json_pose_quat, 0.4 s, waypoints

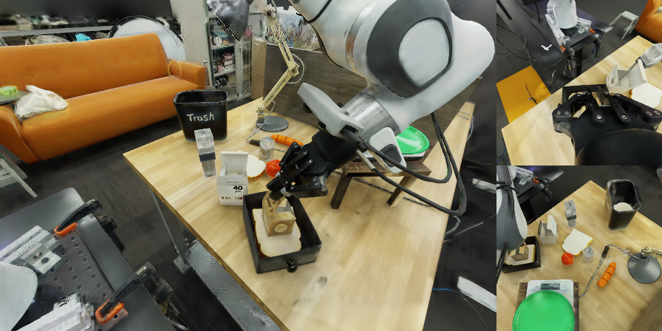R 447 -243 153, -52 48 -71, 67 74 0, 20. Camera 197 -385 445, 59 50 -63, 65 -76 1
{"arm": {"position": [0.447, -0.243, 0.153], "rotation": [0.357, -0.330, -0.863, -0.139], "gripper": 0.020}}

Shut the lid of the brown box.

{"arm": {"position": [0.463, -0.255, 0.128], "rotation": [0.294, -0.342, -0.886, -0.111]}}
